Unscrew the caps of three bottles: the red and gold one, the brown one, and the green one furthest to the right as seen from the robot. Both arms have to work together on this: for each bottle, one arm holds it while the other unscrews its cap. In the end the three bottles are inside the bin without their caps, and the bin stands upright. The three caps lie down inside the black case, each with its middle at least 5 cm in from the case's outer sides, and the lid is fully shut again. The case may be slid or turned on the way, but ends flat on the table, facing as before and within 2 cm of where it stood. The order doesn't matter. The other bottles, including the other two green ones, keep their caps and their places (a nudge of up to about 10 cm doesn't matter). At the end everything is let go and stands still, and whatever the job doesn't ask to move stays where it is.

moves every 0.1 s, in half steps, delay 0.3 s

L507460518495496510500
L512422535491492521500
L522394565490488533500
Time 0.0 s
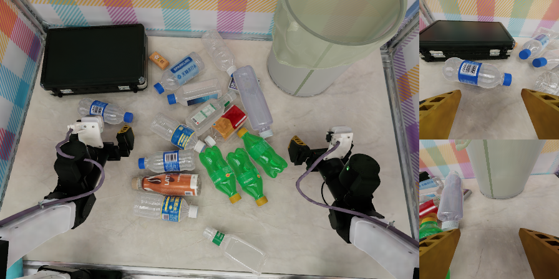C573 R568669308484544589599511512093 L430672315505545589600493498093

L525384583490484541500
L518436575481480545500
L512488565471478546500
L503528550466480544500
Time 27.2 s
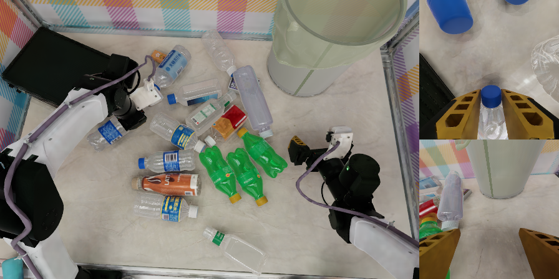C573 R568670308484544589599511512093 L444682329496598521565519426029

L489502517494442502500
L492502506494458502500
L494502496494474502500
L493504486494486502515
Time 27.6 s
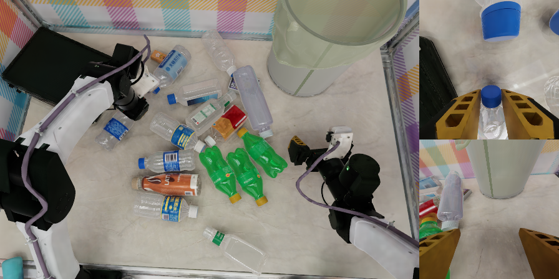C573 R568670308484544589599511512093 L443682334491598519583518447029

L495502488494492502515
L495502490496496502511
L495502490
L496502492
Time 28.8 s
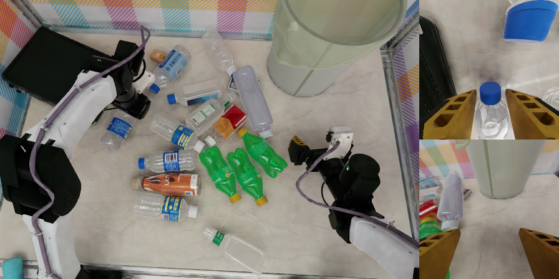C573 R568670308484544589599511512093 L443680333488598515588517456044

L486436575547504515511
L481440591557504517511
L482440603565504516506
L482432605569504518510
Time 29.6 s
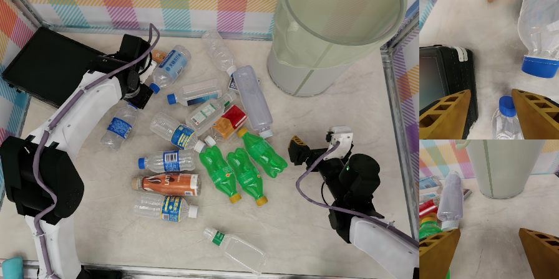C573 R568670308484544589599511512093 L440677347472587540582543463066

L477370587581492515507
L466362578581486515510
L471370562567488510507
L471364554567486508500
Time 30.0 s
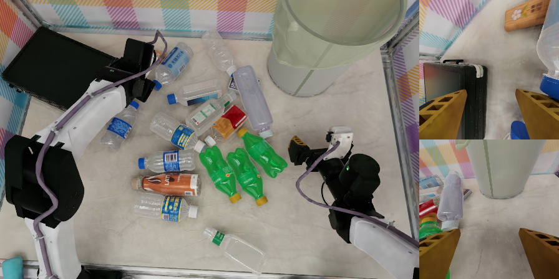C573 R568670308484544589599511512093 L439674356465573559577558475078

L469376550569484508508
L463388548571482510507
L467414548560486507500
L473432550550490503500
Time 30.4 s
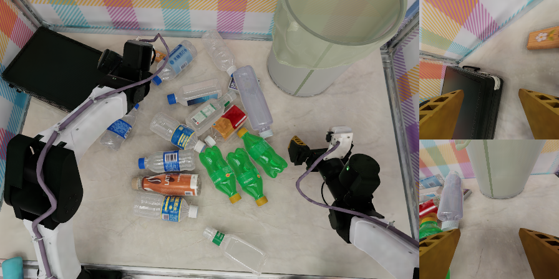C573 R568670308484544589599511512093 L436668362457556570574567492088

L477456545538492500500
L480476533526496501500
L480488529520496501500
L478480529520496501500
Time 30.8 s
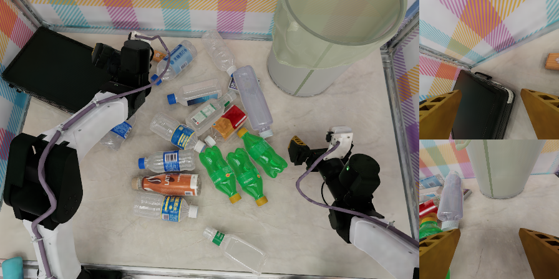C573 R568670308484544589599511512093 L434663367452541578572569507091

L478478529522496499500
L478476531520496499500
L478474531520496499500
L480472533522496499500
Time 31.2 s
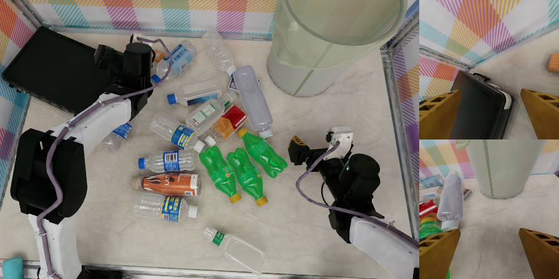C573 R568670308484544589599511512093 L434667368452541577571570507091

L482470533522498499500
L482464529522498499500
L481458527522498499500
L483454527522498497500
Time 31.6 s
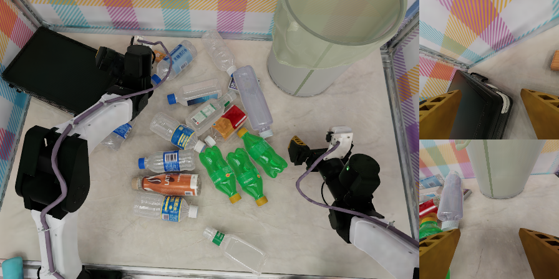C573 R568670308484544589599511512093 L433671369451541577571570507091

L483454525520498497500
L483456525520498497500
L485456525520498497500
L487460523518498497500
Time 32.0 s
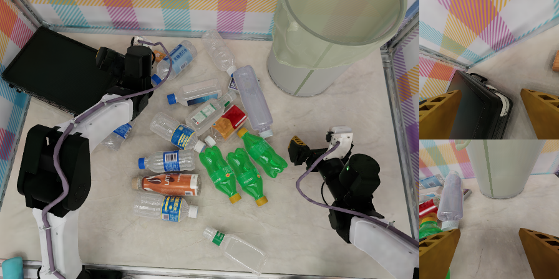C573 R568670308484544589599511512093 L433671369451540577571570508091

L495468516516498497500
L501478510512500497500
L504488506508500500500
L504494502
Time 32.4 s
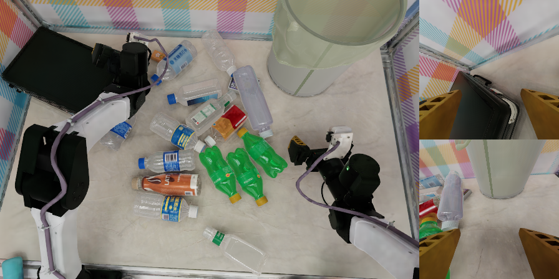C573 R568670308484544589599511512093 L430667372450536579571569513091

hold
hold
L500504498
L500504496
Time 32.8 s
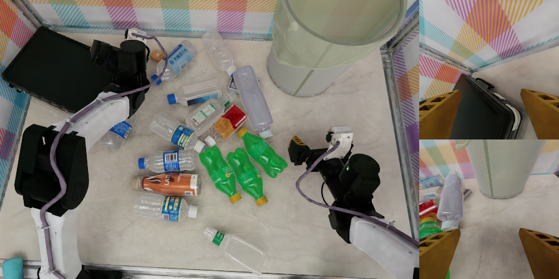C573 R568670308484544589599511512093 L431665373451533580571568515091

L498504498
L500504498
L498506498
L500504498
L500504498
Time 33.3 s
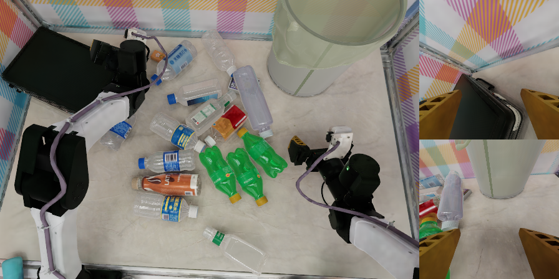C573 R568670308484544589599511512093 L430665373450533580571569516091

L480506501
L460506506
L446506503
L436508502
L458510498
L470508494
L469504492
L469504492494498500500
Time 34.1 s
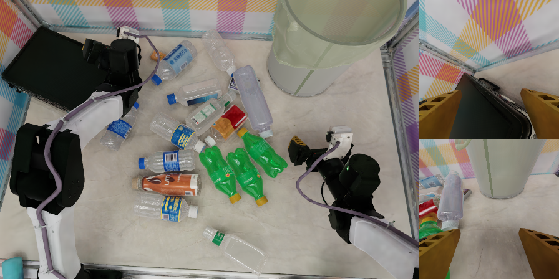C573 R568670308484544589599511512093 L425665374451532581572568517091

L461490490496500500500
L453476489498502500500
L451452483502504500500
L447430479506506500500
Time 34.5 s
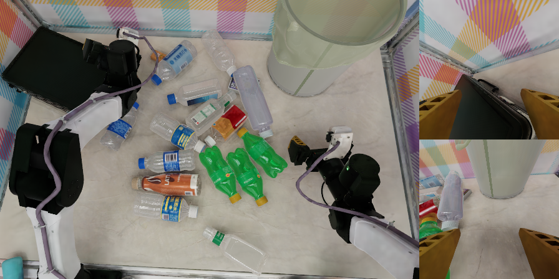C573 R568670308484544589599511512093 L425665374452532582572567515091

L442406473510506501500
L436384474518506501500
L430362472524504499500
L427368482526496501500
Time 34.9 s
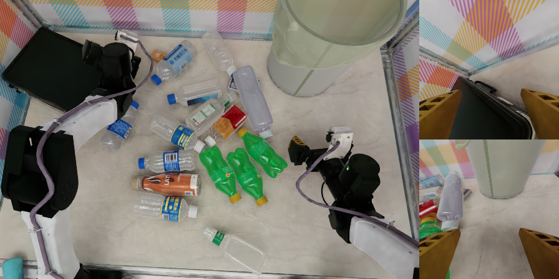C573 R568670308484544589599511512093 L426666372462536585576565507092

L419360481530492500500
L417380487528486502500
L413376477528488502500
L413390481524486505500
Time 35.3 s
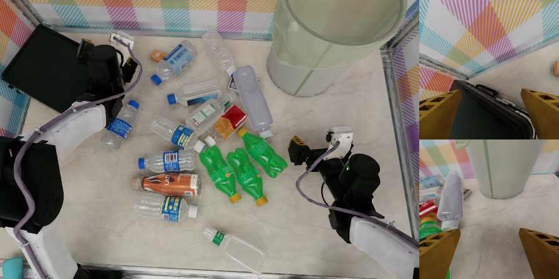C573 R568670308484544589599511512093 L427659369473535590579561500092

L408378471528488502500
L407390477524484505500
L402384465528486504500
L402398471524482505500
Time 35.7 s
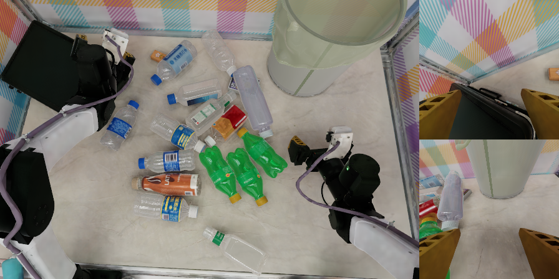C573 R568670308484544589599511512093 L427653367479531593581558498092

L398392462526484505500
L391388456528484504500
L394400462524482505500
L389398458526482505500
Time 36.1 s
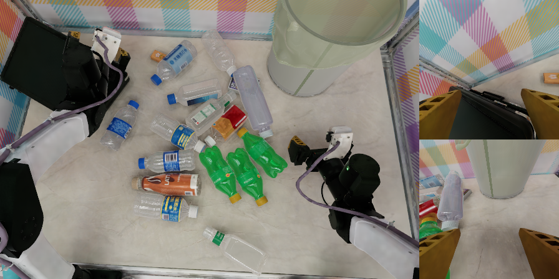C573 R568670308484544589599511512093 L427646365486526596583556497092

L385404450526482503500
L387420454522480503500
L385420448522480503500
L381426443522480501500
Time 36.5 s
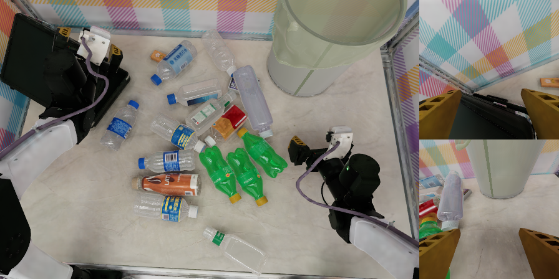C573 R568670308484544589599511512093 L425638360494518598584553495092

L378428433522482499500
R475502517494492496500 L378436433520482499500
R450502535488484493500 L380448439516480499500
R433502550483478489500 L385462442512476501500
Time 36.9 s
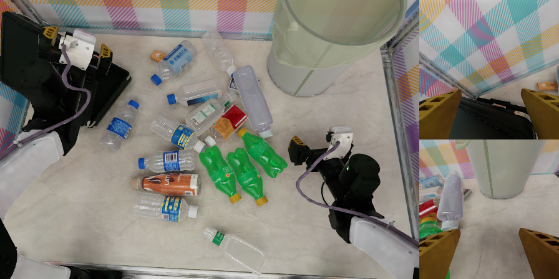C573 R568670308484544589599511512093 L422629353503509600586550493092

R424510546479476485500 L389474442508476500500
R424524534473478481500 L391482442506476500500
R427532524471478480500 L395488444504476500500
R425530518471478478493 L397494444502476500500
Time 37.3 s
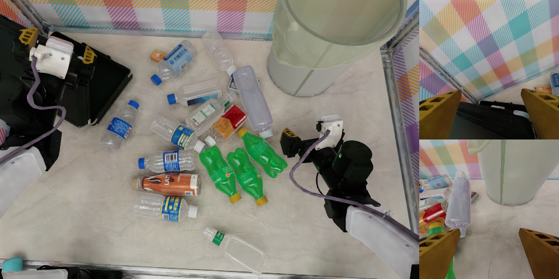C573 R558666316476546586597508522093 L418621346509500600587548492092

R427528514471478478493 L401500442502478498500
R428528508471480478500 L407504443502478498500
R426526500473478476500 L413510443500478498500
R426528494472478474500 L419512444500480496500
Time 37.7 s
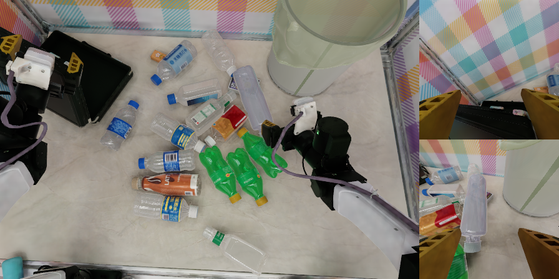C573 R544666321469555577594504535087 L414617338513495599588546491092

R429526490472478474500 L423514446498480496500
R429524486474478473500 L432516462496480496500
R431522480474478473500 L441516479496478498500
R435524476476478473500 L447516489494478498500
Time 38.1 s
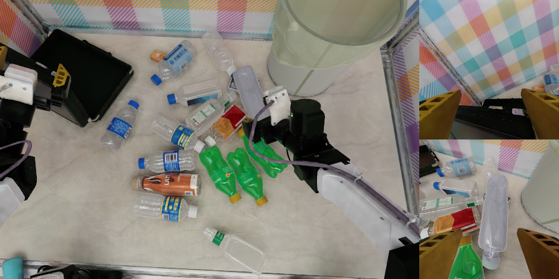C573 R530665323464564568588499547087 L409616330515490598589545491092

R434522468476476471494 L463512486494478498500
R434520462476476469494 L477508479494478498500
R440518463476478471500 L485506475494478498500
R439518455478476471500 L498498462494480498500
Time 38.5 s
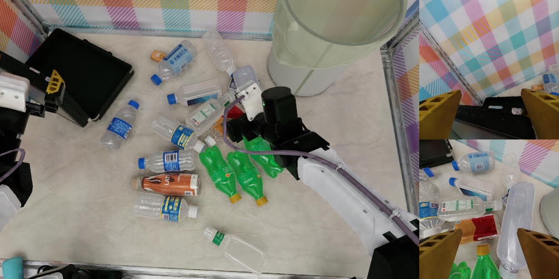C573 R516664322462571559581495559084 L408616328515490598589545491092

R443518449478476469500 L513492449494486500500
R449520449478476469500 L521486445496490500500
R449516443480474467495 L537494444488502497500
R452516437480474467495 L545508447479508491500
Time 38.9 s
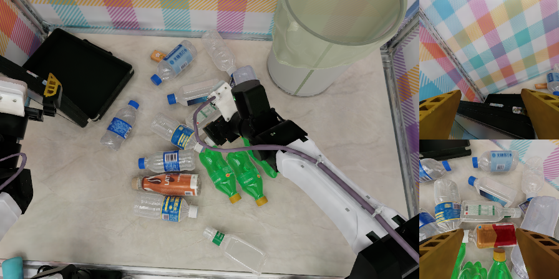C573 R504661318461578549571491570082 L405616324505491599590544499092

R460518438480476467500 L543524453473510487500
R462516432480474467500 L546538461467514486494
R464514426482474465500 L546552471463516482494
R472516429482476465500 L545550477463516480500
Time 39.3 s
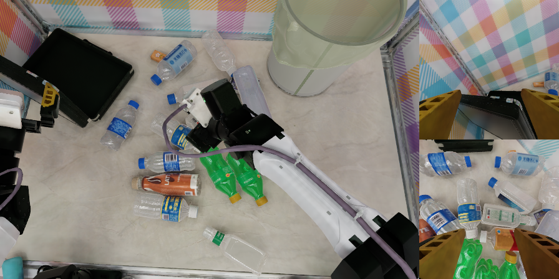C573 R492659311462584540559489580077 L409612316505494600590544498092

R472512421482474465500 L551540473465518478495
R477512419482472463500 L552526469469520478495
R486514423484474465500 L554506469477520479500
R489514416484472463494 L558500465477522477500
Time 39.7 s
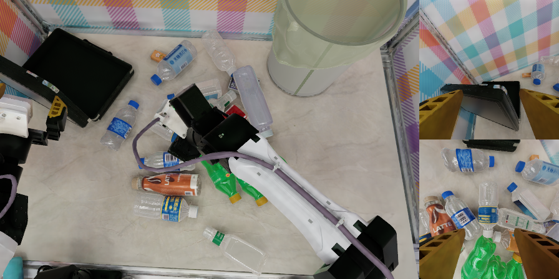C573 R482656302466588532547487587077 L411622313507512599592537489085

R495514414486474463494 L560500463477522477500
R497512420486476465500 L558500461477522477500
R509518439488482469500 L550494467483518481500
R515518449488486471500 L548492467485518483494
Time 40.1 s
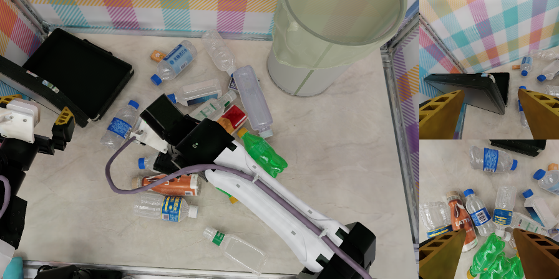C573 R475653292470592524532486594072 L414626310511525596594528481083

R521520455490488470500 L548488469489518483494
R519518455490488472500 L548482469491516484495
R515518455493486474500 L546478471493516484500
R516518461493488476500 L545476473495516486500
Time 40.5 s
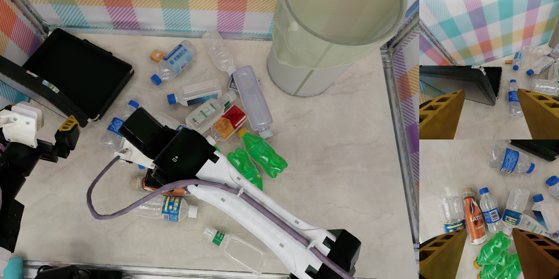C573 R472651285475595520523486596072 L417630307515534593595521476077

R516518467493490478500 L541474476497514486500
R516518471493492478500 L541474476497514486500
R516518471493492478500 L541472476497514488500
R516518469493492478500 L539472478499514488500
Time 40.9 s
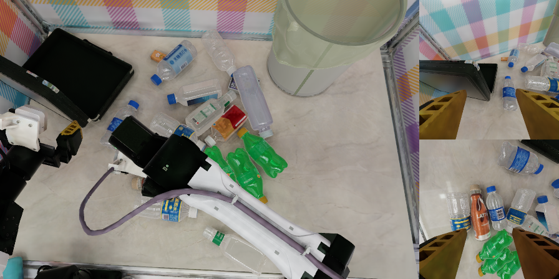C573 R471651280478596518517486598072 L419631305518539590595517474076

R519520473493492480500 L537470480501514488500
R521520479493494480500 L535470482503514488500
R519520483495496482500 L535468484503514490500
R519520487495498484500 L533466486505512490500
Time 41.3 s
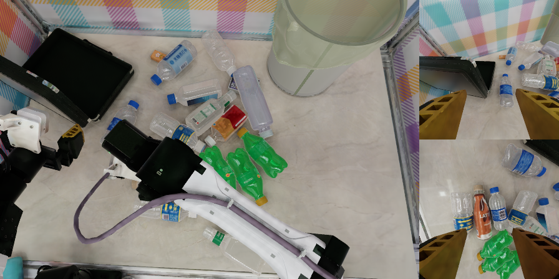C573 R470650278479596517513486598072 L420632303519541589595514473076

R519522487495498484500 L531466486506512492500
R519522487495498484500 L531464486506512492500
R517520487495498484500 L527468488506510494500
R513514489495498488500 L520482493502508494500
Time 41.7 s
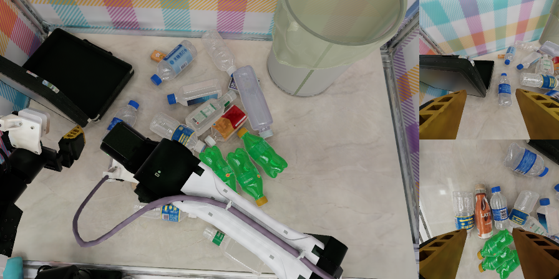C573 R471650278480597517513486598072 L421632303521542589595513472076

R508506494498500494500 L510498495
R506498498 L502506498
R502496500 L498504500
R500496500
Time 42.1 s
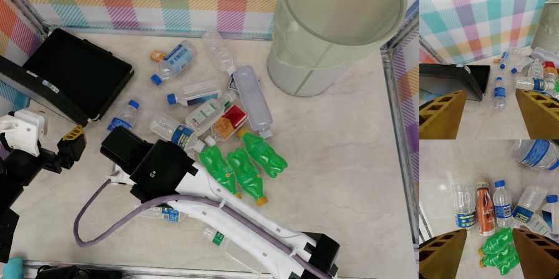C573 R473653276487598514511487599072 L424628301526538589594511467076

R500496500 L496500502
R500496502 L496500502
R500496500 L496502502
R500496500 L496502502
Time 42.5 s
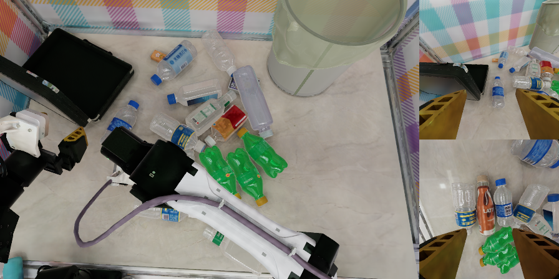C573 R473653276487598514511487599072 L425628301527539588594509467076

R500496500 L496502502
L496502502
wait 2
R500526500494498496500
R502556500487498491500
R502576500485496487500
R502602500479496481500
R504618496477496479500
R504610496475496481500
R504590492479498487500
R501576490484498493500
R499568486488500499500
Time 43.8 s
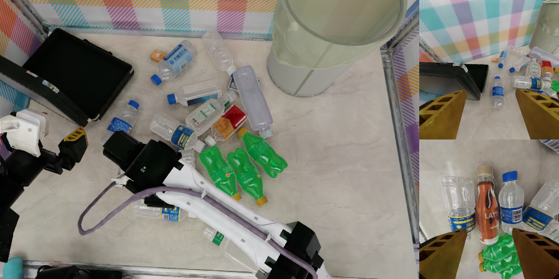C573 R473668276498600507508493600072 L425628301527539588594509467076

R497574482490500501500
R491576482492500504500
R483564485496500508500
R478540493499500512500
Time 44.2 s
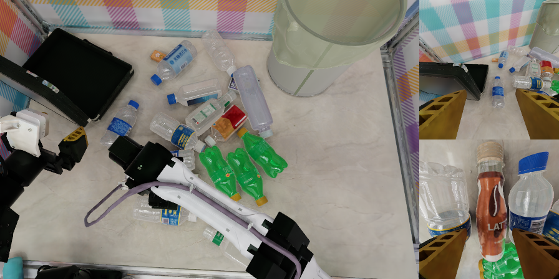C573 R475678274504600502507498600072 L425628301527539588594509467075

R474518495499500512500
R474502497499500512494
R478500495497502510494
R480500495497500510488
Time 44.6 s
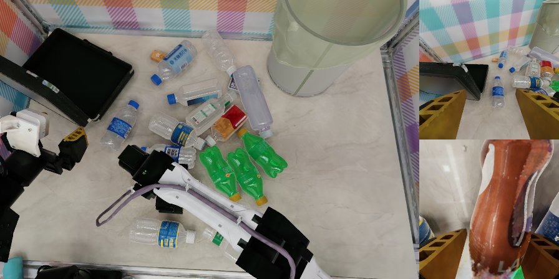C573 R476686273505600501507499600072 L425628301527539588594509467075

R482500493496502508488
R484500495496502508488
R490500495498500504488
R494500496498500502488
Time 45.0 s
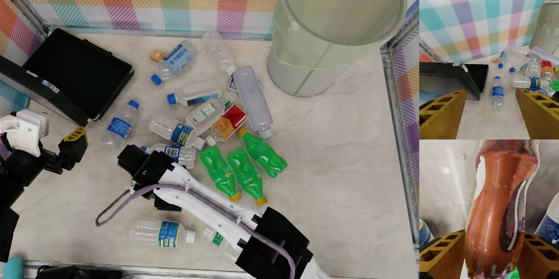C573 R475686273503600501507499600057 L425628301527539588594509467075

R498500498500500502488
R500500500500502500494
R502500502500502500494
R504500500500500498494
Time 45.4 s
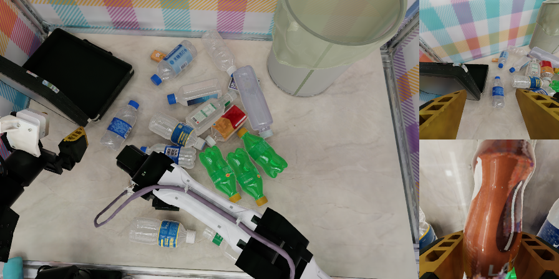C573 R474686272501600499506501600055 L425628301527539588594509467075

R502500500500500498504
hold
hold
R502470502502500502500
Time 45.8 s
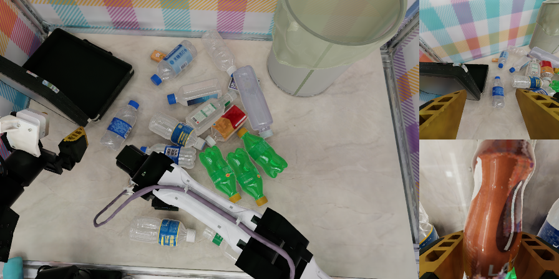C573 R473686272500600500507500600055 L425628301527539588594509467075

R502440502504500506500
R502426500504500506500
R504398502507500510500
R506378504507498512500
R510384501507498512500
R525392515505492514500
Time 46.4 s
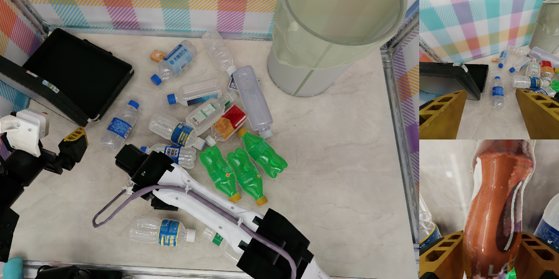C573 R473682272499600501507499600055 L425628301527539588594509467075

R542404526501486514500
R546414531499484514500
R559426549499480518500
R563436557499472522500
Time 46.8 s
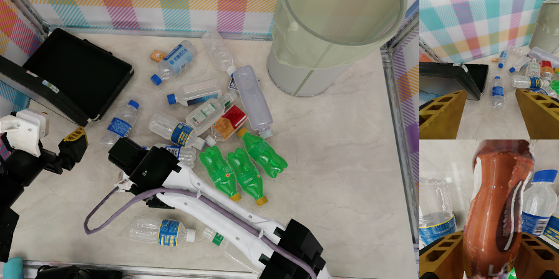C573 R472668273491600504505497600055 L425628301527539588594509467075

R561446551499468524500
R561454547501466526500 L530502502502510500500
R559460545506462528500 L562504502502522500500
R548464537508464528500 L574506502502526498500
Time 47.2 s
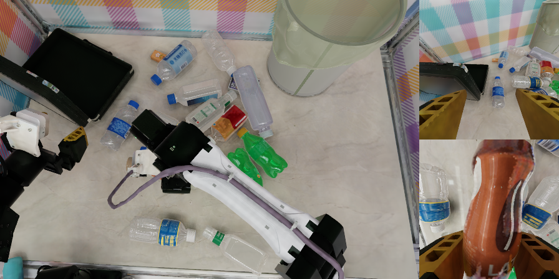C573 R482660283482598501499498600055 L425628301527539588594510467075

R547458543514464531500 L586510497502530498500
R547454545518464533500 L590512491502532498500
R542454540518466533500 L588514489502532496500
R544454540522468533500 L589520483500534496500
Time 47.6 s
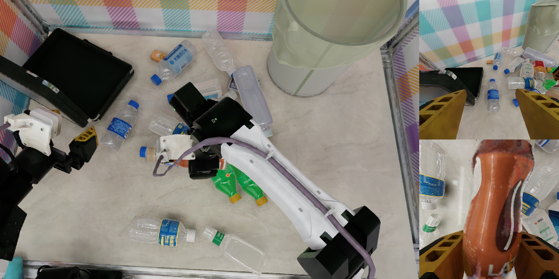C573 R493658289474596497487499599055 L433628302536538585590510458075

R546454537526466533500 L591524477498536496500
R544456534526468531500 L591528473496536496500
R546454533530468530500 L592532465496538496500
R546452533532470530500 L594532461496538496500
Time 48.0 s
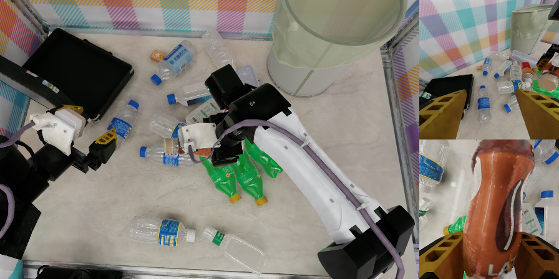C573 R502655295463593498476492597055 L446627301549535580583511445075

R544456528532472528500 L590532459496538496500
R525460519525478523500 L590530455496538496500
R507468510519482517500 L587532451496538496500
R494474504515486513500 L583532449496536496500
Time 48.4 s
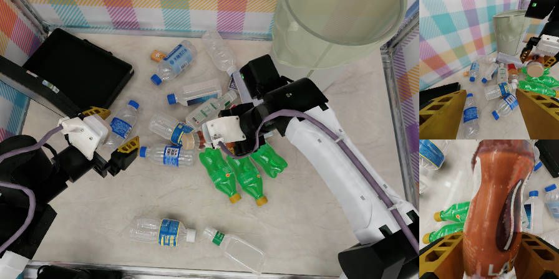C573 R511652300453588503468480592055 L459628298562533571572511432075

R494478500511490511500 L560530459494528496500
R494478500509494510500 L548528461494524498500
R496478500508494508500 L542526462494522498500
R496480500508496508500 L546530459494524498500
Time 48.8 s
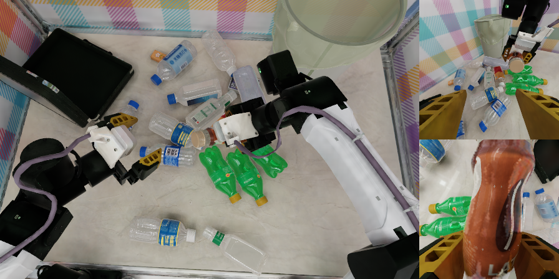C573 R513650302449586504464474590055 L471629293572532561562511422075

R498484500506498506500 L540530460494522498500
R500494500 L534532464492520500500
L530530466492518500500
R502504504 L528530468492518500500
